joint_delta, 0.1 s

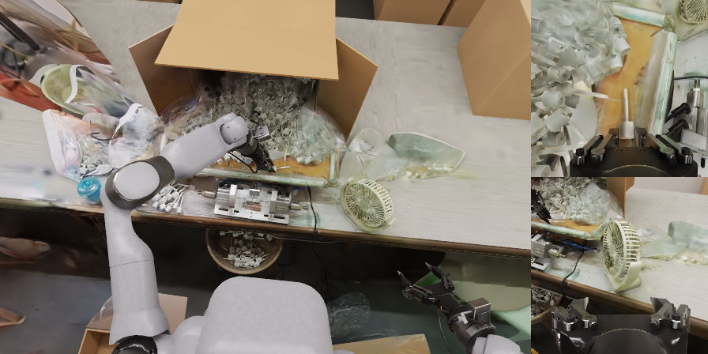R joints -131 53 109 123 50 -34 -52, 297 -444 222, 75 31 -58, 38 -93 -1, 88. L joints 136 74 -83 -61 -79 28 44, 637 -13 118, 11 -45 -89, -97 -26 1, 21. Camera 31 -23 1193, 47 3 -88, 10 -99 2

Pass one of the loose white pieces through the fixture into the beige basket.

L492506517500488494500489
